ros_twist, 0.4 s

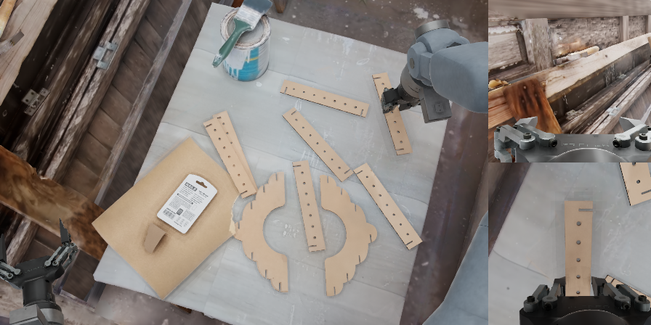R 482 -558 47, 17 -5 -98, 27 96 0, 33. L 540 206 140, 95 -15 -28, -17 -99 -3, 103. Camera 91 -7 1215, 34 -17 -93, -44 -90 0

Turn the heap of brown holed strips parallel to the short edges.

right_twist: {linear: {x: 0.047, y: -0.035, z: -0.006}, angular: {x: 0.02, y: 0.01, z: 1.15}}
right_gripper: {position: 0.023}
left_twist: {linear: {x: 0.000, y: 0.000, z: 0.000}, angular: {x: 0.00, y: 0.00, z: 0.00}}
left_gripper: {position: 0.103}
